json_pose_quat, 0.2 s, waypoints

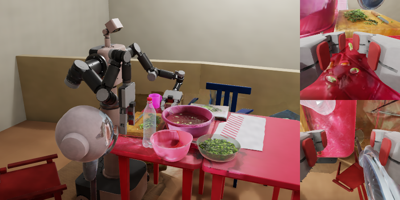R 337 -424 143, -1 0 -100, 1 -100 0, 106. L 386 154 25, -1 -95 -30, -100 2 -3, 23. Camera 957 -1736 844, -32 88 -34, 94 35 0
{"right": {"position": [0.337, -0.424, 0.143], "rotation": [0.002, 1.000, 0.003, -0.004], "gripper": 0.106}, "left": {"position": [0.386, 0.154, 0.025], "rotation": [0.413, 0.560, -0.582, 0.421], "gripper": 0.023}}

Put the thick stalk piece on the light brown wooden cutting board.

{"right": {"rotation": [0.003, 1.000, 0.003, -0.005]}, "left": {"rotation": [0.413, 0.560, -0.581, 0.421], "gripper": 0.028}}
